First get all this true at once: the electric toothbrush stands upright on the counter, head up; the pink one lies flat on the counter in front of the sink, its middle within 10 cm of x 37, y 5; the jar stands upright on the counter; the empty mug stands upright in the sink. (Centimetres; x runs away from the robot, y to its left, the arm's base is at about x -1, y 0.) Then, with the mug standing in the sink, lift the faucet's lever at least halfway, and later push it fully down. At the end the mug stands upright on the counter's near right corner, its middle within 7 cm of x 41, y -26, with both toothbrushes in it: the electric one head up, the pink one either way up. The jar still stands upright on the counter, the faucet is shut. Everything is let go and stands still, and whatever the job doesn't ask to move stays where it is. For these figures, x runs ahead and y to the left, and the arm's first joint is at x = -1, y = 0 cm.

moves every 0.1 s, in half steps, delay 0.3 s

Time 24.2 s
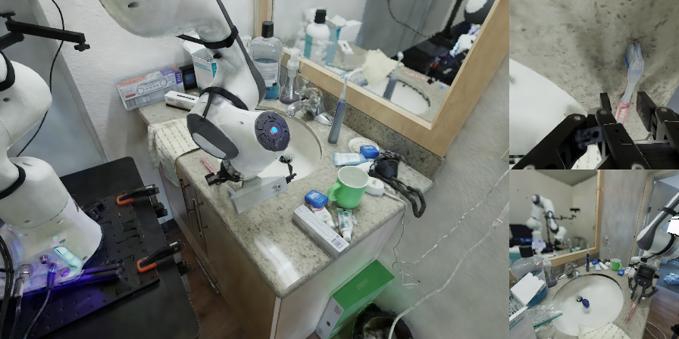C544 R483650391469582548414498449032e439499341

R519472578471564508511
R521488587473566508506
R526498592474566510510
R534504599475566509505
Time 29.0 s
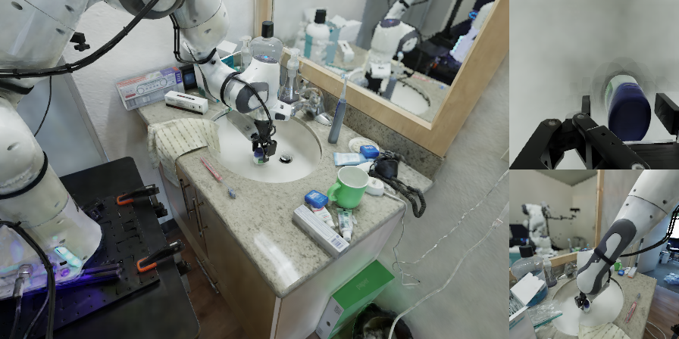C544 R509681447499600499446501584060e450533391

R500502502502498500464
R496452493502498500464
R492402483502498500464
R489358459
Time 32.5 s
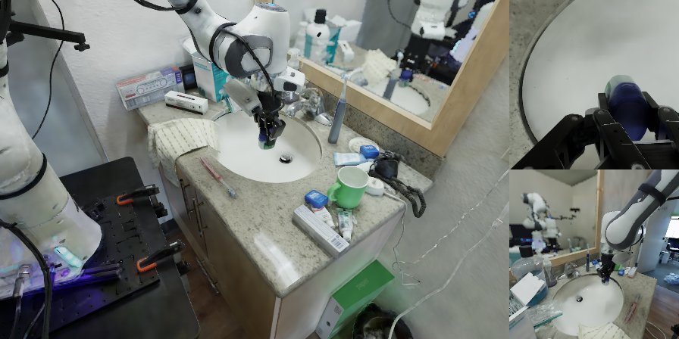C544 R513640416502600500451501587036e434501366

R507510355510512488490
R505536384508510490490
R500558434508506492490
R498570474507502494490
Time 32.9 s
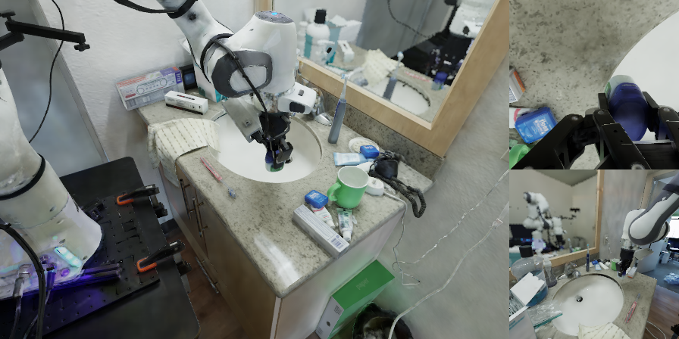C544 R517637385508600502460502591036e430496354

R502564498505500495490
R506554507
R510534506
R513516503
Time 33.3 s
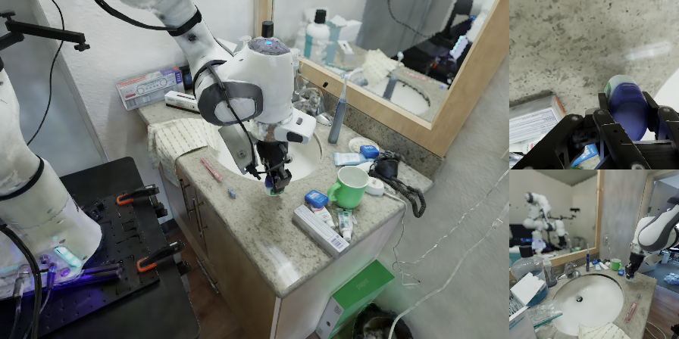C544 R516645376509599503462500592036e432497353

R515504503503502495490
R515504501
R513504503503502495532
R513504503503502495532
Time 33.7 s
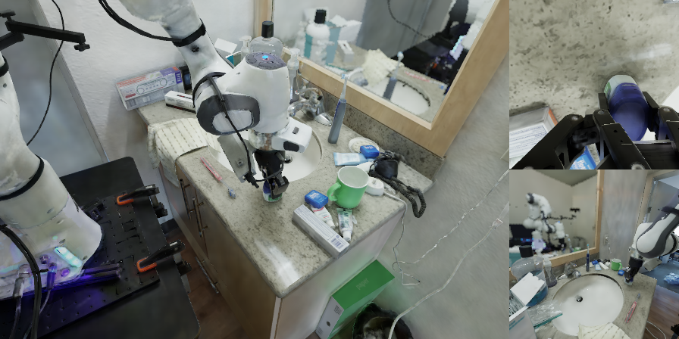C544 R515649377510599503461501592036e435499355

R511504502503502497532
R506502501504500499524
R504502501502500500515
R502500502500500500506
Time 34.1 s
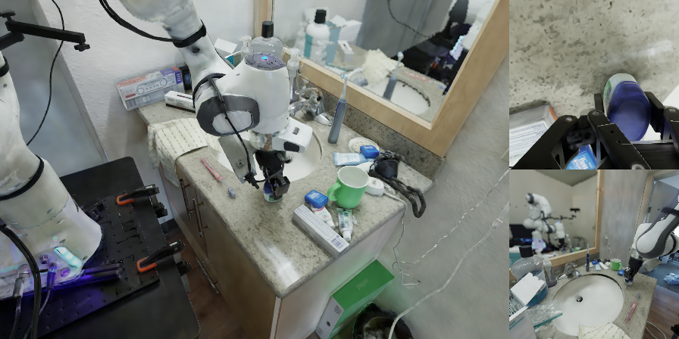C544 R517649377511599504462501593053e436499355

hold
hold
hold
hold
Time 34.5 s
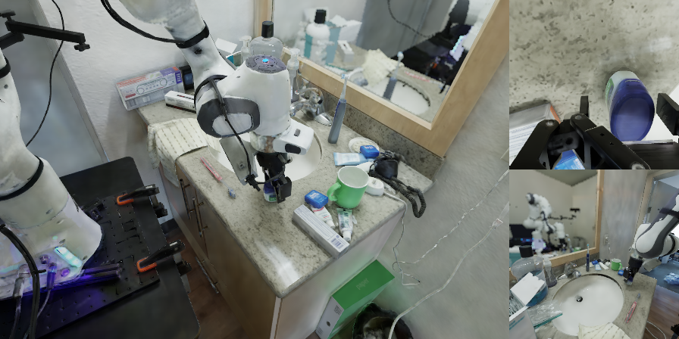C544 R517649377512599505462500593068e437499354

hold
hold
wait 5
R499500496
R499500496
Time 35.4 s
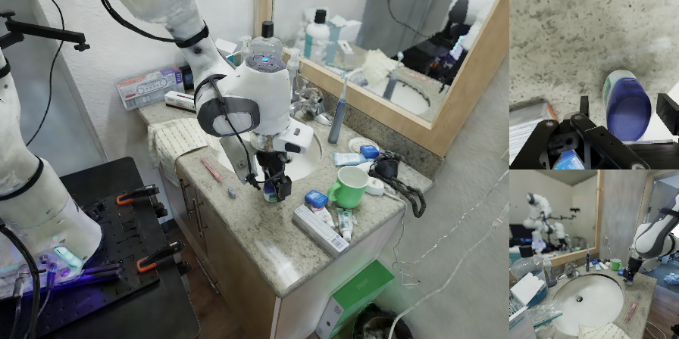C544 R517649378512599505462500592068e437499355

hold
hold
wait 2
R500448498500504500500
R500396498500508500500
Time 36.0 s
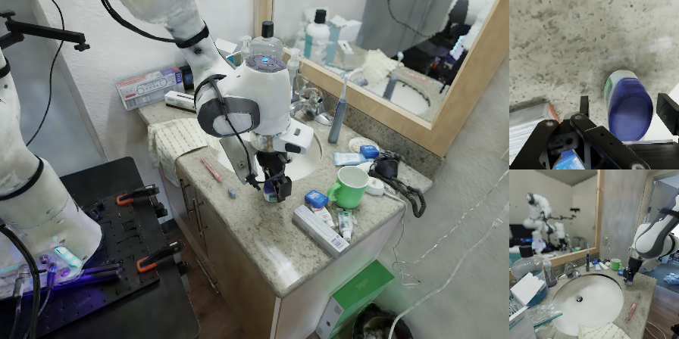C544 R517649377512599505462500593068e436499355

R524354505500512500500
R544330513500516500500
R586364520500518500488
R620412525500518500488
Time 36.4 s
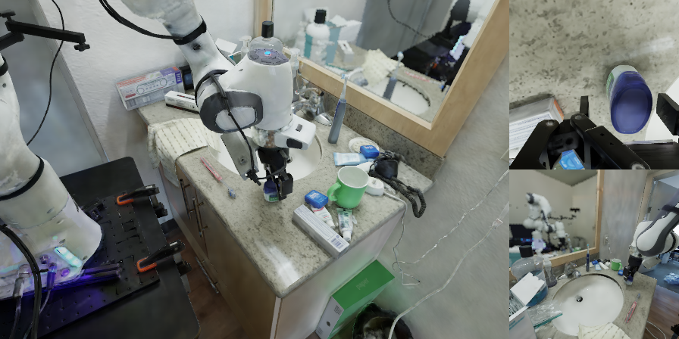C544 R519642377511599503465502594068e433497353

R648462529498516500483
R667498533496514501492
R678520537497514503485
R687526541499516504492
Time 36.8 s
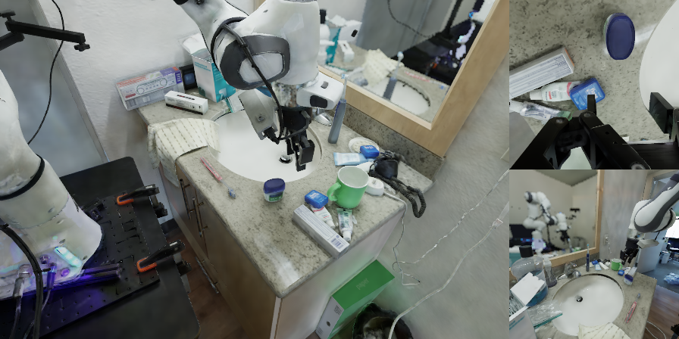C544 R533622379513599502473502596055e430496351

R638524531501512504494
R589520523503506503500
R545514517505504503500
R519504514507502503500
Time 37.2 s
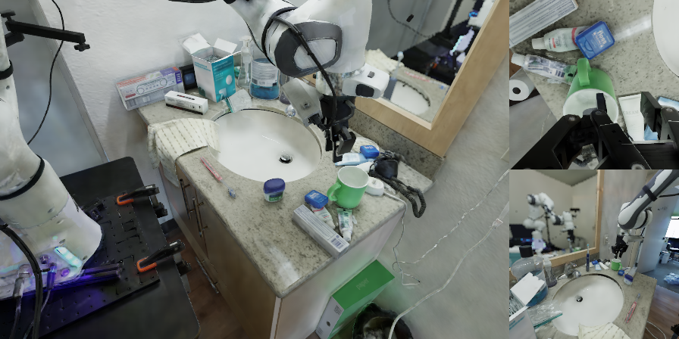C544 R553622383514599498479505598040e441502357

R509498512507502503500
R505496511507502505500
R502498508507500503500
R501502506
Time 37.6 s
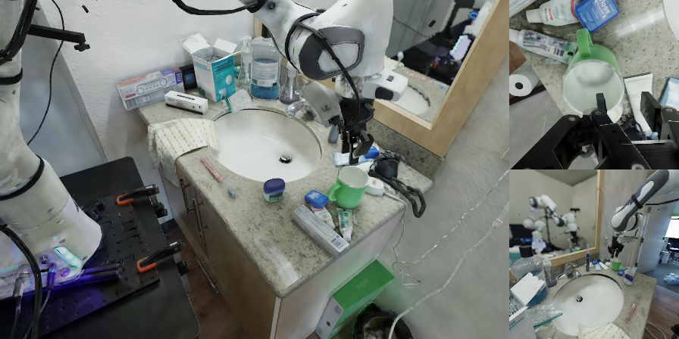C544 R561625384514599496481506598040e448508361

R501504504
R500504502
hold
hold
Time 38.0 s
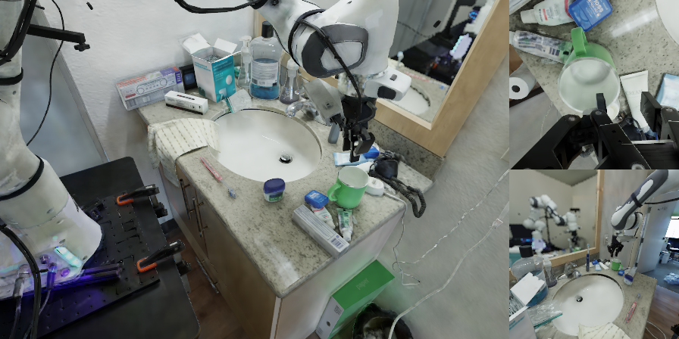C544 R562624385513599499483504598040e448509360

hold
hold
hold
R504534501
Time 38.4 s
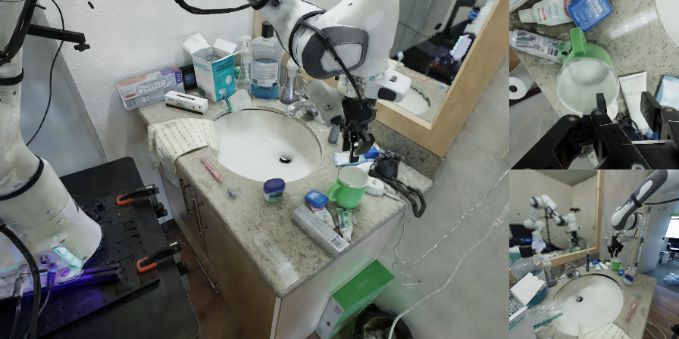C544 R562624385512599499481503598040e449509360

R509568502
R511578502
R511574502
R511556502
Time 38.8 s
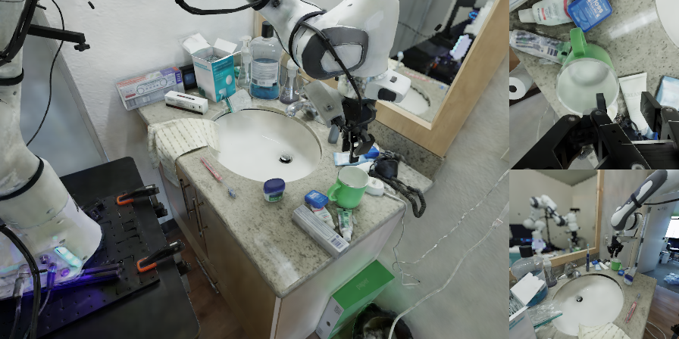C544 R562627385512599499481503598040e450510361

R511538502
R511518502
R509506502
R509500502
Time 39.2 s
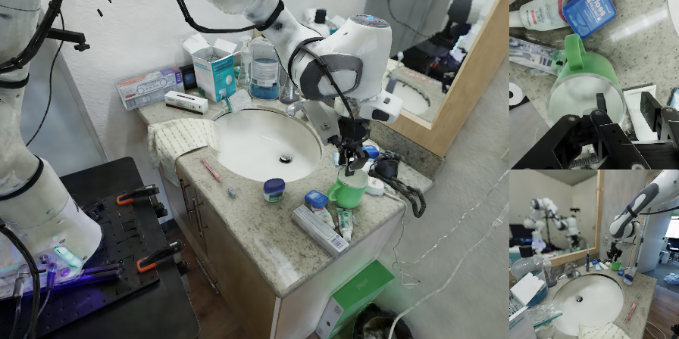C544 R562637385511599499481503598040e453514362

R507498503
R507500503502500498461
R504504501500500498461
R502504500500500500463
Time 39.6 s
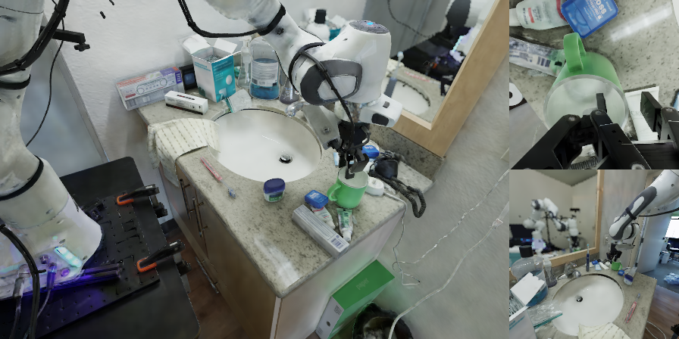C544 R562638385511599499481503598040e454515363

R502504500500500500473
R502502500500500500483
R500502500500500500493
R500500500500500500495
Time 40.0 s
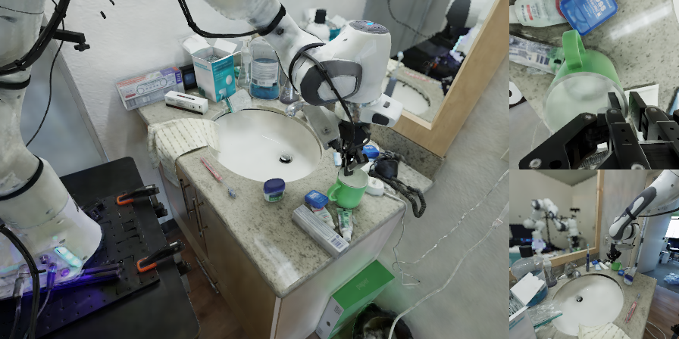C544 R563638385512599499481503598012e455515363

R500500500500500500495
R498472500500500500495
R496444499
R484398503
R469360507
R464380504
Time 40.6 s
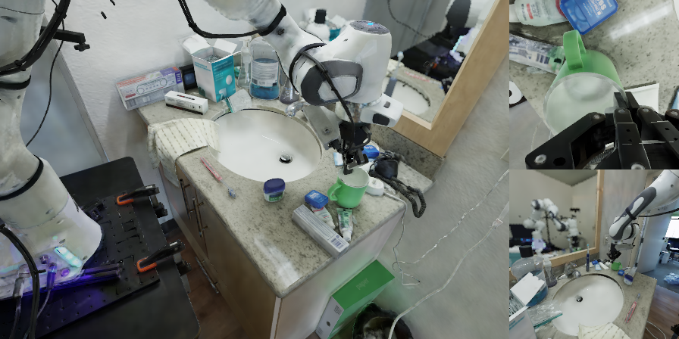C544 R564638386513599500481503598005e454514362

R463414498
R467458489495502503495
R470488484493502504495
R472498484493502504495
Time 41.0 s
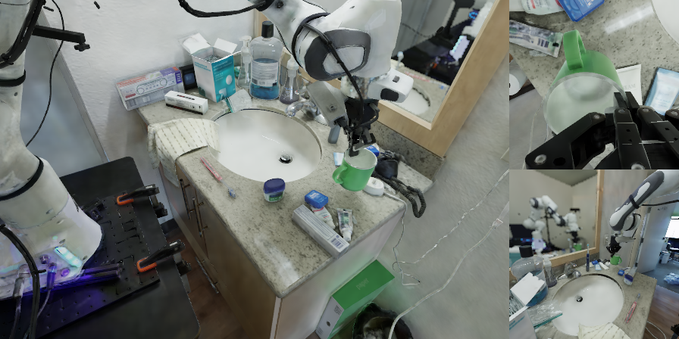C544 R564621389514599503481500598005e450510360

R474496485492502502495
R479492488494502501495
R484488491
R489488496
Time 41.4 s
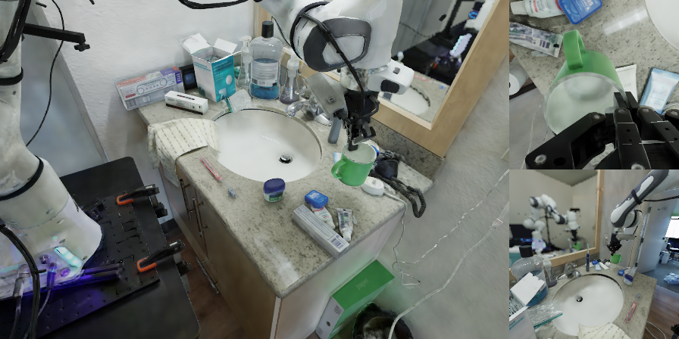C544 R562621388513599502480501598005e448508360

R495492497
hold
hold
R502504500
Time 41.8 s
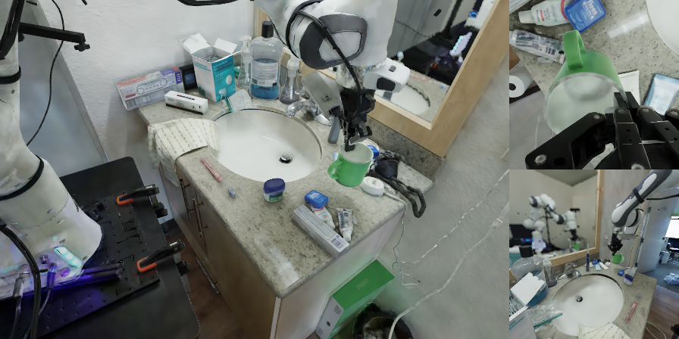C544 R560620387513599500481503598005e446507359

R502504502
R504502501
R504502501
R504502501
R504502501
R504502501
R504502501
R471506543498494502495
R434510584497488505495
R404514621497482507495
R381512639497480507495
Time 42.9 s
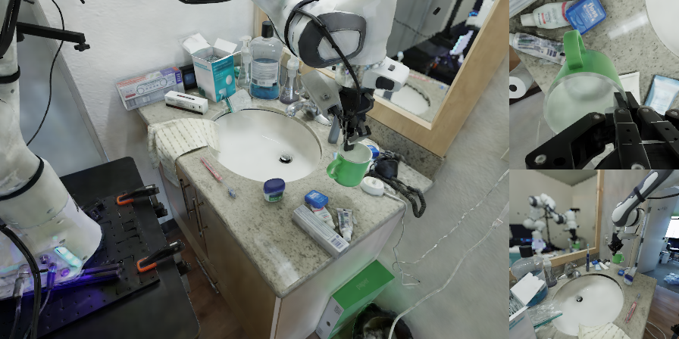C544 R559620387512599500481503598005e445506360

R374506636497480507495
R374502626497480507495
R375502622497480507495
R376502617498480509495
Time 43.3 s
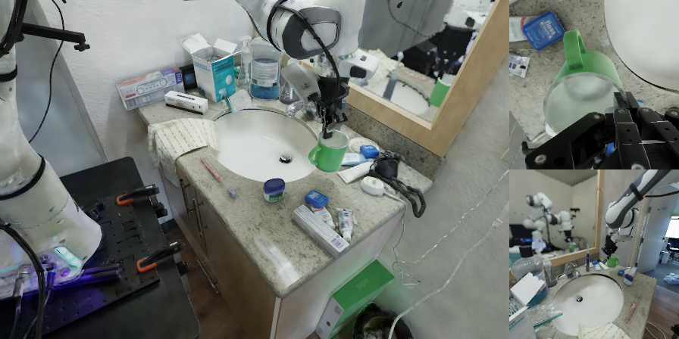C544 R545623408509600498471504596005e442505364

R378508617496478509495
R381514618496478509495
R389534610496478509495
R396556607495478507495
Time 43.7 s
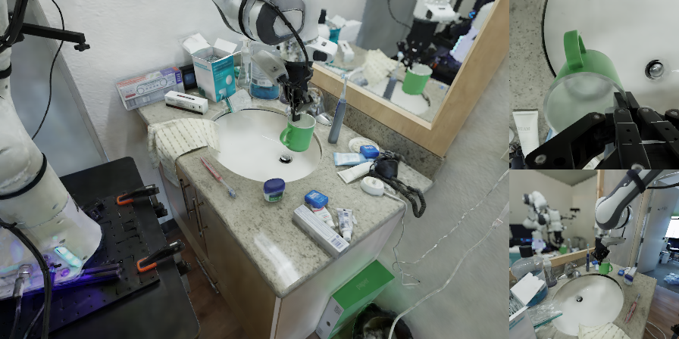C544 R530625426507600498461504592005e437504369

R422588583497486505495
R445612565498492502495
R476630542
R495642524
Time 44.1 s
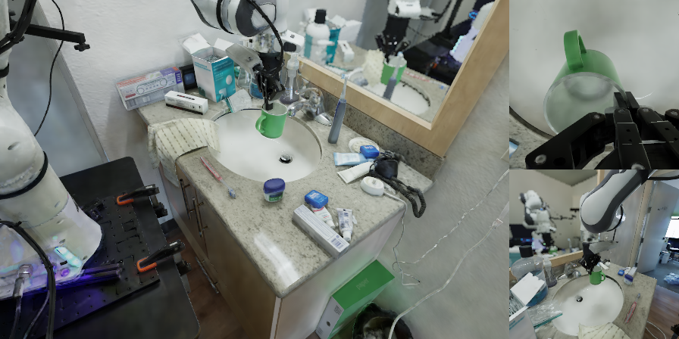C544 R512629443503600496451504587005e435505374

R507646513
R511646512
R513626512
R516606515
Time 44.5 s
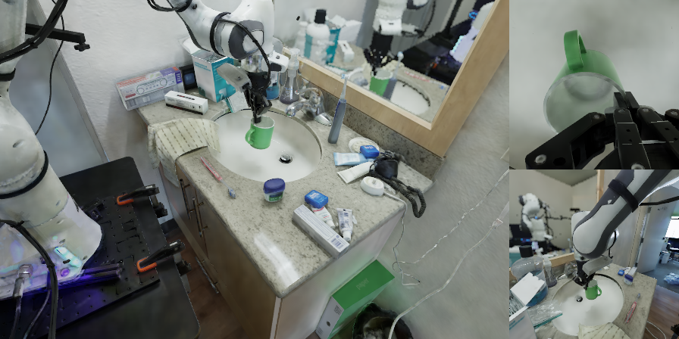C544 R505647449502600495448505585005e438512382

R516576515
R518554515
R516530515
R515514513
